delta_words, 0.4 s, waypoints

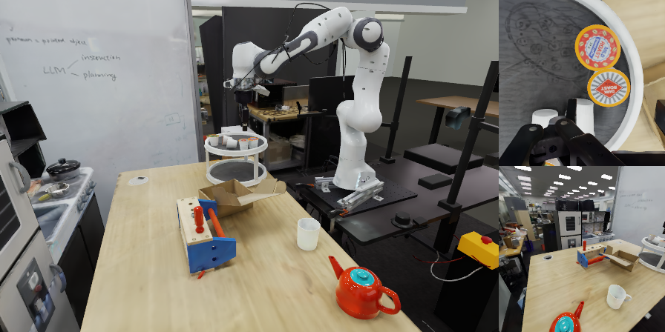R -24 333 1207, 1 100 0, 14 0 -99, 72. Camera 610, 0 39 92, 100 0 0

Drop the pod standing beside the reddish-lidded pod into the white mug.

R left 1 down 57 near 1 tipleft 1 open 1
